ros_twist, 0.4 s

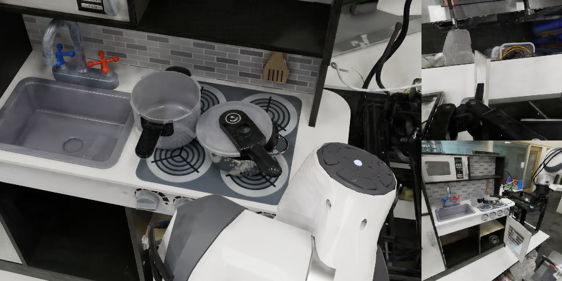R 322 -50 72, -10 22 -97, 15 97 20, 88. Camera 63 -29 776, 64 6 -76, 8 -100 0

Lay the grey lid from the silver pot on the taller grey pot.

twist: {linear: {x: 0.117, y: -0.002, z: 0.068}, angular: {x: -0.10, y: -0.26, z: 0.06}}
gripper: {position: 0.088}
